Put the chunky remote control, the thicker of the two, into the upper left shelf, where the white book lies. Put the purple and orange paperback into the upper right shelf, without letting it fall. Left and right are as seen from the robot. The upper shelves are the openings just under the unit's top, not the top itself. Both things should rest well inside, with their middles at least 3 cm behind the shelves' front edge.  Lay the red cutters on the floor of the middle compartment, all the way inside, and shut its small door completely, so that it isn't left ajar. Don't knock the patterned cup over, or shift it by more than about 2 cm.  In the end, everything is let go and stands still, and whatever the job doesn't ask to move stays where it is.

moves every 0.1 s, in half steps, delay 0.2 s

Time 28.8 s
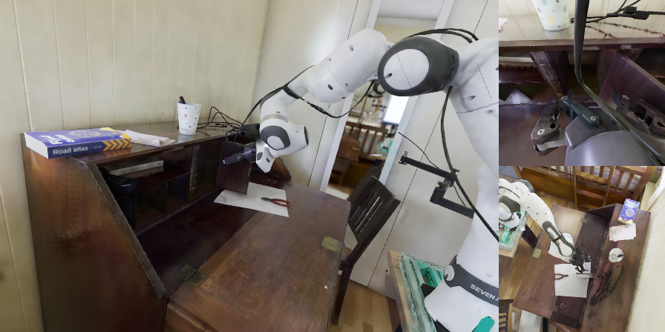C519 R487579481424552539546501589088e583476384

R571500440
R588504442504500505500
R599508447504500505500
R605510453504498505500
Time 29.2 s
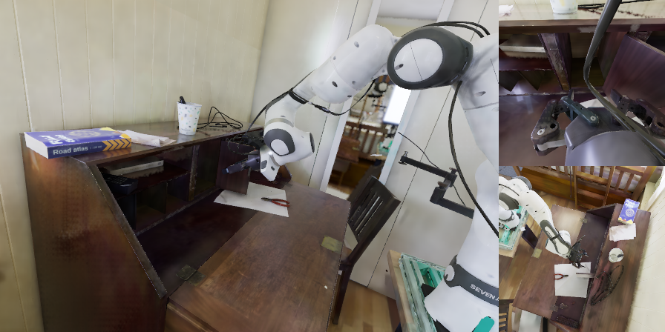C519 R494584472425554538546501589088e586472381

R606510456504498506500
R580498467504498506500
R579498482504494506500
R582500497505490507500
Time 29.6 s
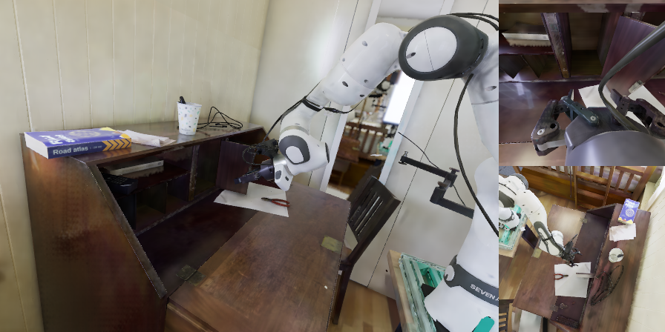C519 R507590467425555537545501589088e589468380

R593506507505486507500
R602512521504482505494
R602512530504480505494
R595512533504478505495
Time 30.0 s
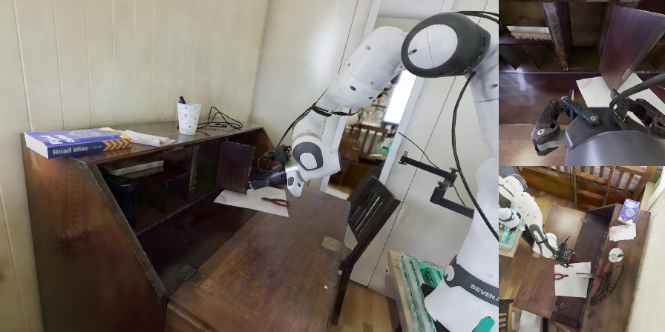C519 R516593468423554534541501591087e592466382

R567506523502484505500
R564514524502484505500
R564520524500482504500
R574526531500478504500
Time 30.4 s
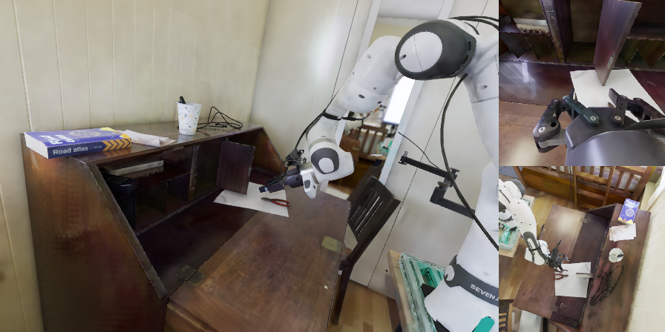C519 R529596473420553527532500595082e595467388

R560518528500486504500
R562518536501486503494
R561520538501482503494
R563522539501480503495
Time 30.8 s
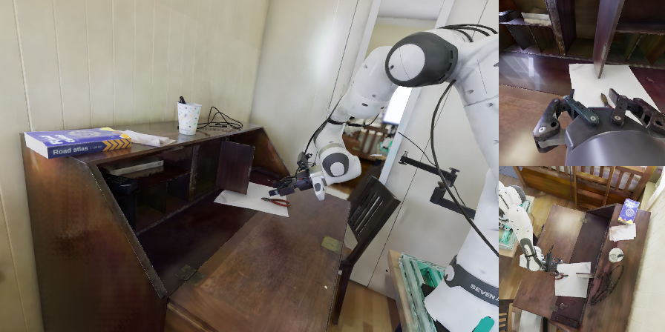C519 R540600478417553519523500597080e596471395

R553518536501484503500
R550516535501486503500
R539514529501486503500
R534510526501486503500
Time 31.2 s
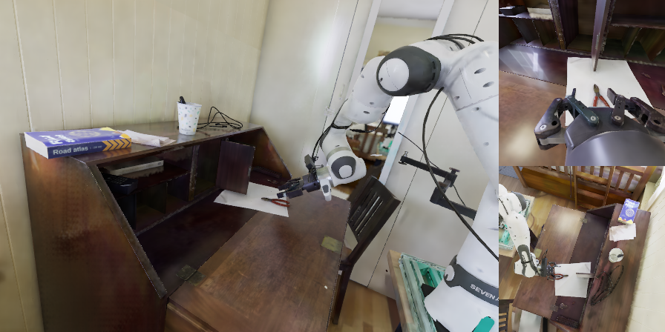C519 R547603482416553513515500599075e597474400

R530508524501488503500
R527504521501490503500
R523502516501492503500
R520500515501494503500
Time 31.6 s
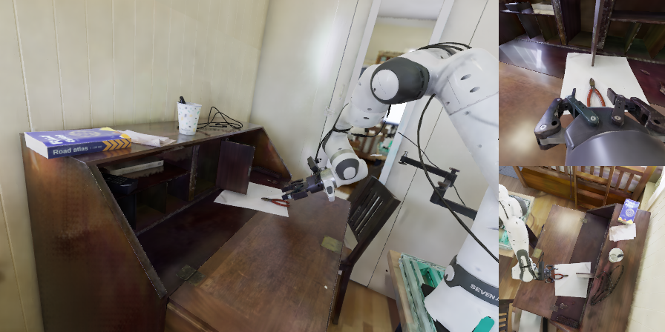C519 R553606485415553507509501600075e598479405

R518498514501494503500
R518496514501494503500e510510516
R520496513503494504500e511510517
R515492510502494505500
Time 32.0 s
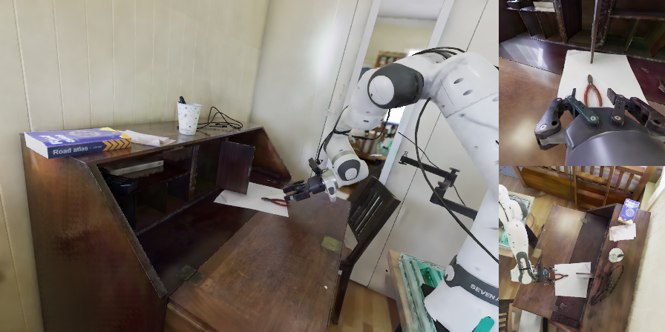C519 R555608487415553505507501600075e599481407

R508492506502496505500
R503492504502496505500
R499490502
R498490499
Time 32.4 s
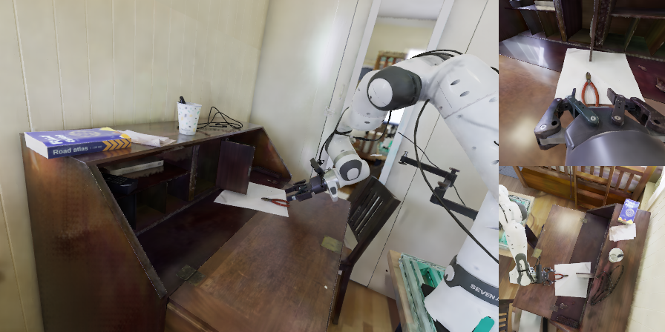C519 R557608488415553504505501600075e600482409

R500490500
R502490501
R504494502
R502496501
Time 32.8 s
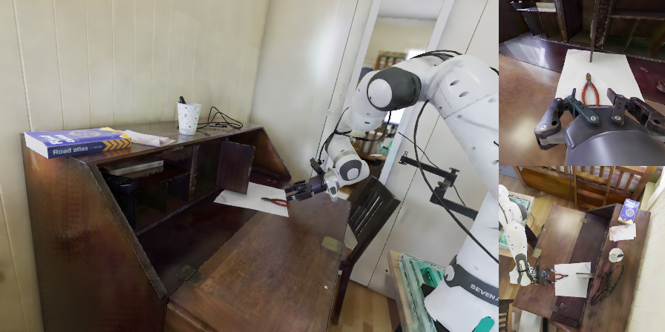C519 R557607488415552503504501600075e600482409

hold
hold
hold
R494518499
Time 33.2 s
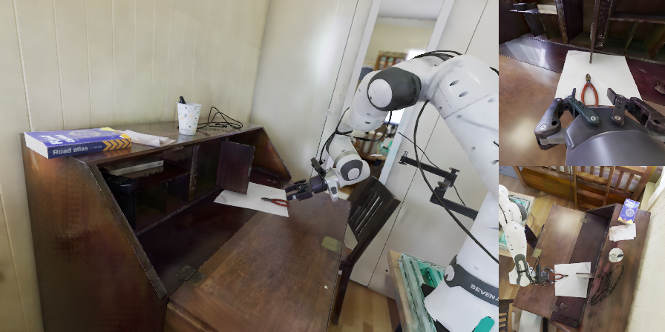C519 R557607488414551503504500600075e600482409

R487532498
R483544498
R479546501
R484536505
R488530510
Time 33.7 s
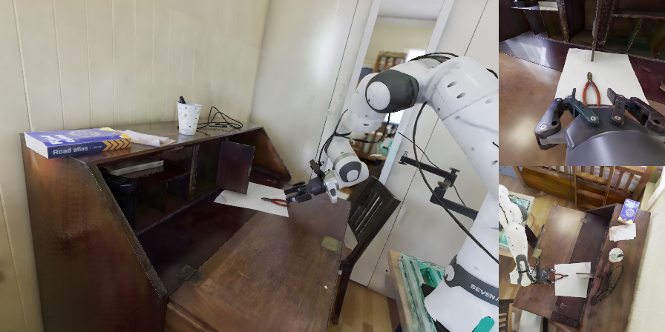C519 R556610487415552502502500600075e599484410

R492524512502506501500
R494522512501506503500
R495522511501506503500
R495522511501506503500
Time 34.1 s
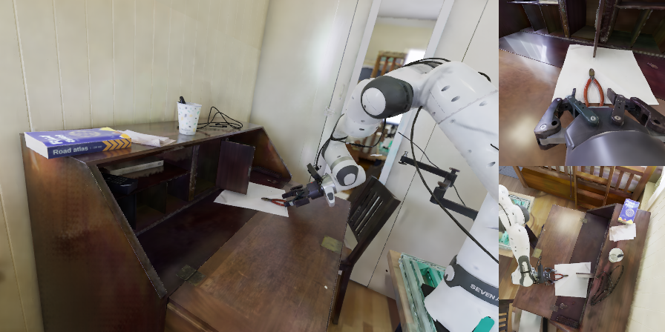C519 R555615487415552501502501600075e598487411

R495522511503506504500
R495518511503506504500
R495514511501506503500
R495514511
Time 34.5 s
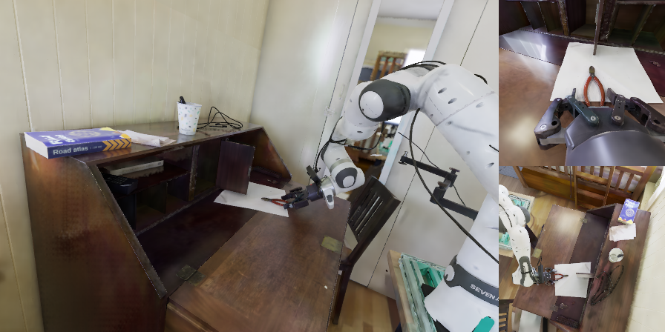C519 R555617487415552501502501600075e597489412

R495514511
R495514511
R495514509
R495514509
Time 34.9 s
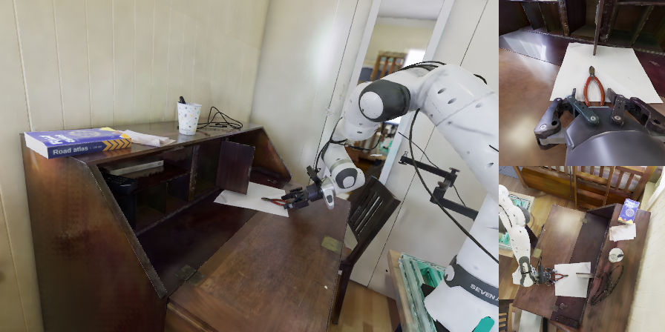C519 R555617487414552502502501600075e598489412

R496514507
R496514507
R496514507
R496502507
R496492507
R496492507
R499492506
R499492506
R499492506
R499492506
R499494506
R499494506
R500494504
R498494504
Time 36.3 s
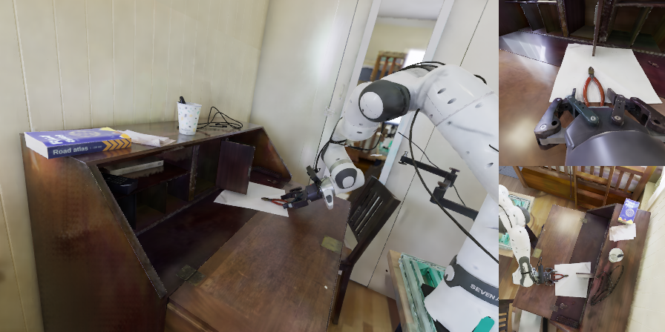C519 R555617488414551502503500600075e598489412

R499494502
R499496497
R498498495
R499500493
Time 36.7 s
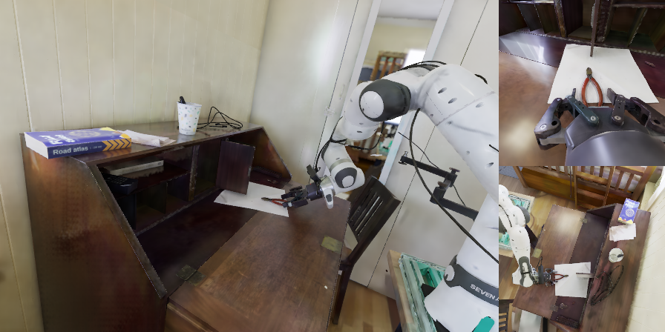C519 R555616489414551504504500600075e598489412

R499502493
R499502493
R501500494
R502500496
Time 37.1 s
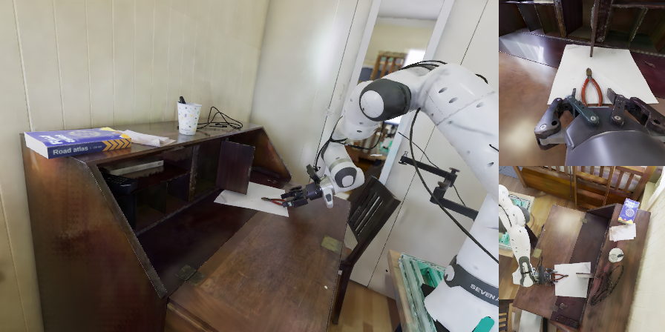C519 R554616488414551504504501600075e598489412

hold
hold
hold
hold
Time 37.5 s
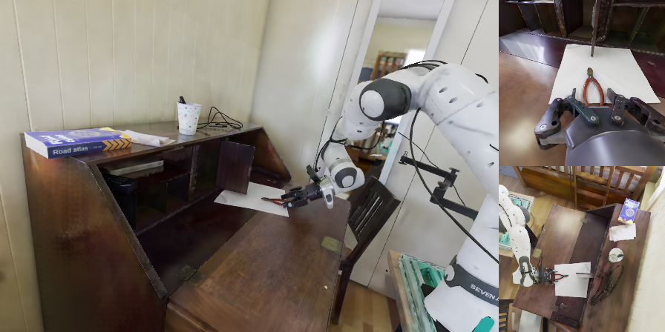C519 R555616488414552503505501600075e598488412

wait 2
R500500500503500499460
R500500500503500499460
R500500500502498501460
R498500499502498501460
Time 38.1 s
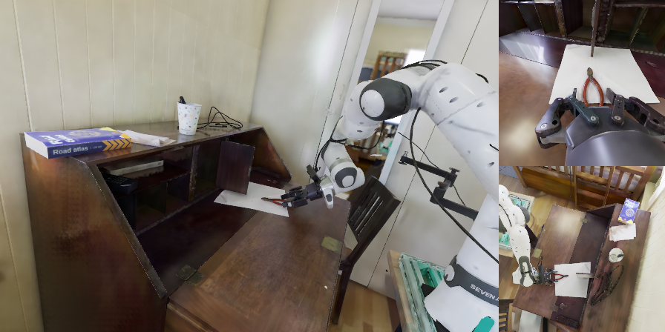C519 R555616488414552504505501600067e598488412

R498500499502498501460
R498500499500498500460
R498500499500498500460
R498500499500500500460
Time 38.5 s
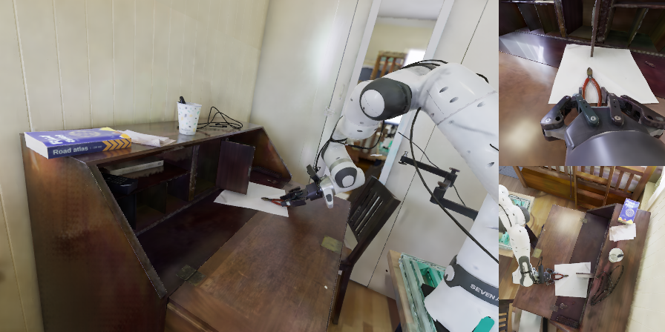C519 R555616488414552504505500600049e598488412

hold
R500500500
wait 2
R493462492
R486422484500504500490
R467422463500512500490
R454434445498520499490
R447456432497526501490
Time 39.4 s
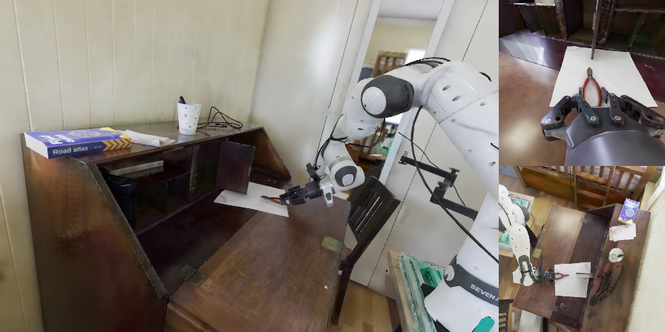C519 R553612487414551505505499600049e597485410

R444476422496530500490
R443488419497530501490
R446488425499528502490
R448486431501528503490
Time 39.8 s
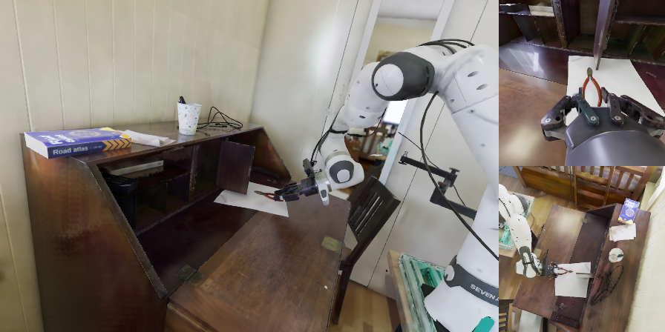C519 R542607477416551516518500598049e595475399

R448484435502528501490
R450482440502528501490
R439482448502526501490e499474459
R433484456501526503490e493482465
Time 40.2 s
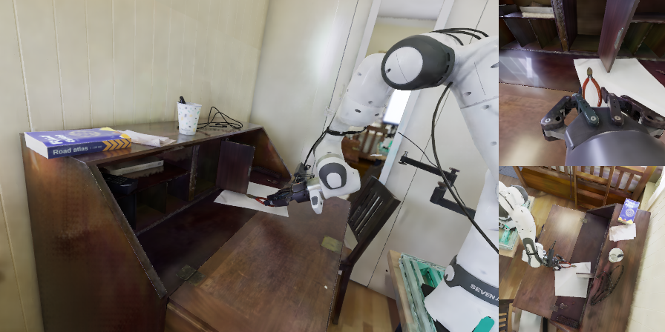C519 R533607465418551527532500595049e593471391

R429484468503524504490
R424488495503518504490
R417492518503514504490
R413496538504510502490
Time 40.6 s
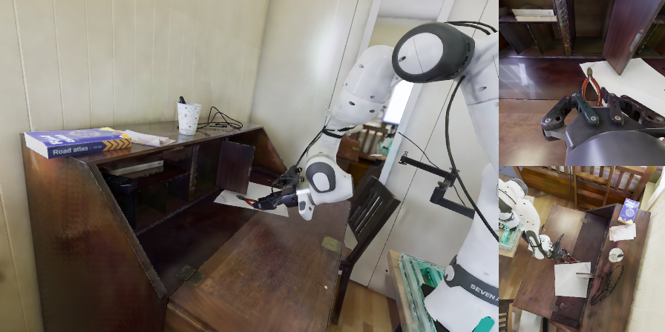C519 R522607456422550536542501591049e590469386

R410504557504508502490
R408514565504506502490
R412520567
R430522558
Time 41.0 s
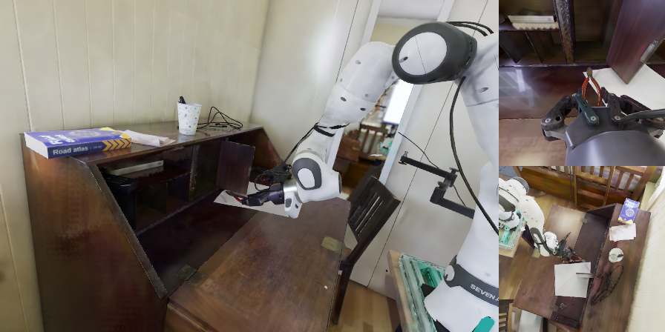C519 R512604458422549539545500589049e588471384

R437522553
R444520548501504503490
R448516545
R454516542
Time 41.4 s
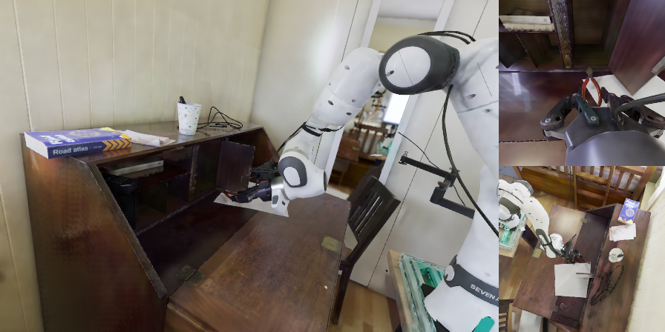C519 R502606464422548540545499589049e584477386

R460514538
R465514534
R468512531
R469512529
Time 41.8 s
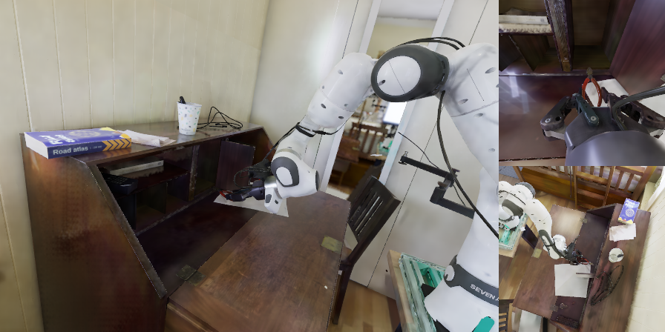C519 R497606467422548540545499589049e581480387

R469510529
R472510528e493530519
R477510527e494526517
R484510523
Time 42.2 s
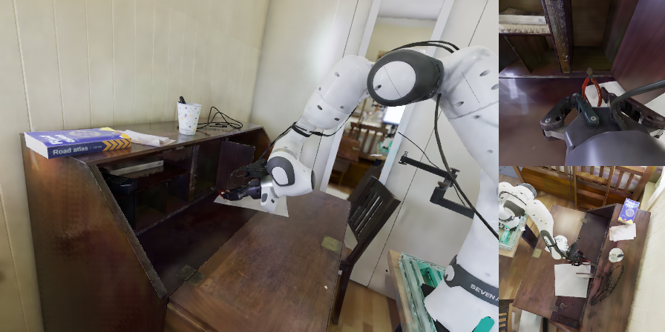C519 R494607468422548540545499589049e580482387

R490508524
R491508522
R491508522
R492508520
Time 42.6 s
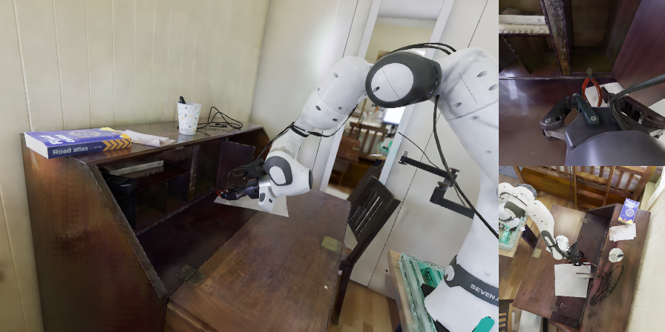C519 R493607469422548540545499589049e580483388

R493508519
R495506513
R496504507
hold
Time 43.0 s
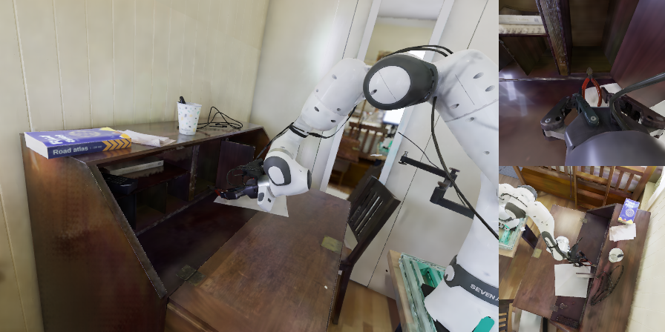C519 R493608471422547541546499589049e580485389

hold
R500498496
R502498496
R502498496
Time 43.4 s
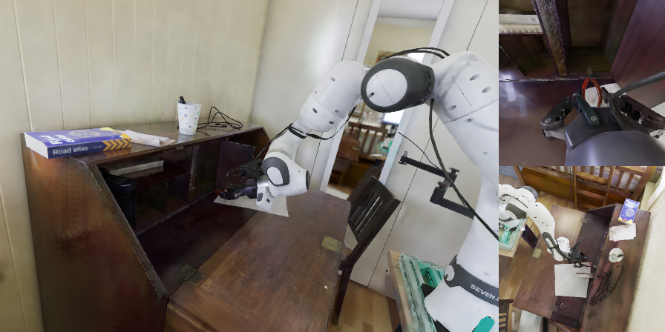C519 R492608471422547541546500589049e579486389

R503498499
R503498499
R501498498
R501498498
R502498496
R501498498
R502498496
R502498496
R501498498
R502498496
R502498496
R476498512501500503490
R449498525
R433500535
R415508546
R406518551
R415524546
R412528549500496500490
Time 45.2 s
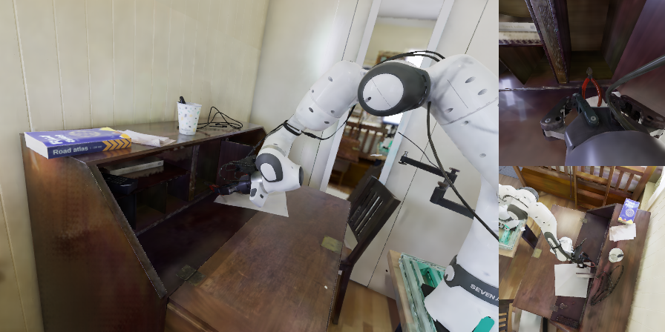C519 R483605476422546542547500588049e578490390

R407530554
R427528546
R428528548
R430528549
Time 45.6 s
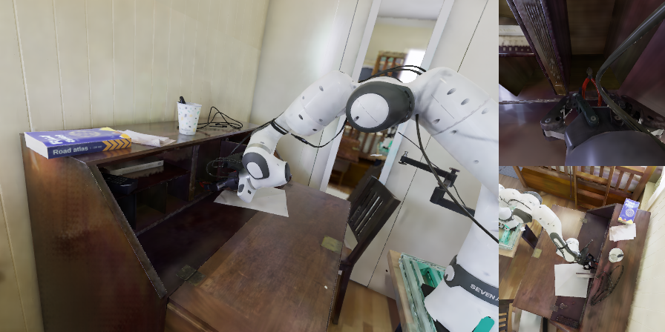C519 R472606480421546541546500589049e575500392

R441524541
R441522540
R448522536
R449522534
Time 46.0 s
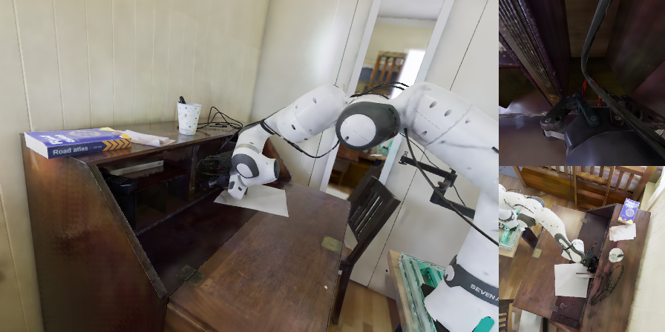C519 R465607484421547541546500589049e573509394

R454522533
R464520526
R471522521
R475524519
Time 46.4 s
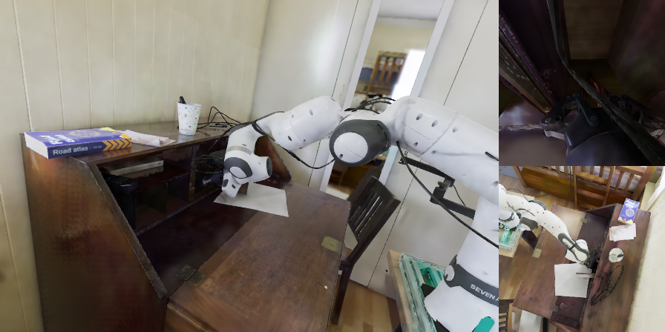C519 R460608487422547540546500589049e572519395

R476524517
R476524517
R477524515
R480522512
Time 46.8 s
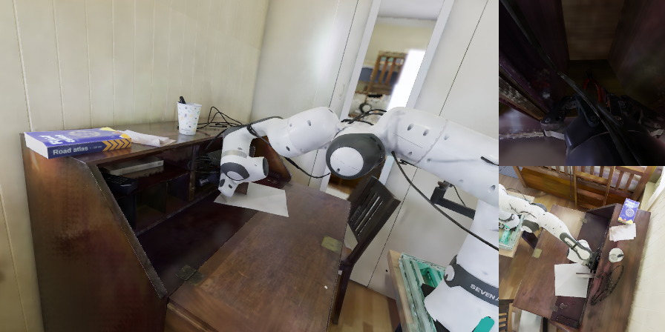C519 R457609489422547540546500589049e572527395

R484520510
R488516505
R490514502
R493512501
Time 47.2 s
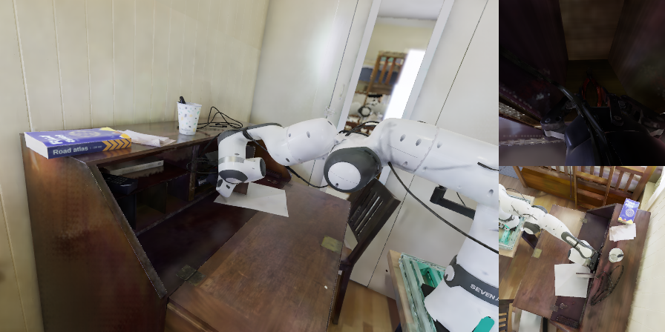C519 R455610491422547541547501588049e573534395

R494510499
R494510499
R494504499
R496504498
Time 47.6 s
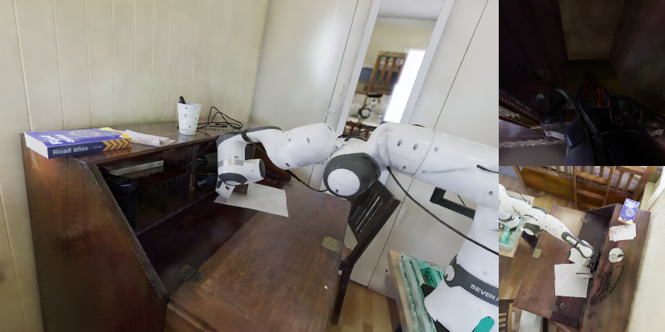C519 R454611492421546541546500589049e574538395

R497504496
R498504495
R500504496
R500504496
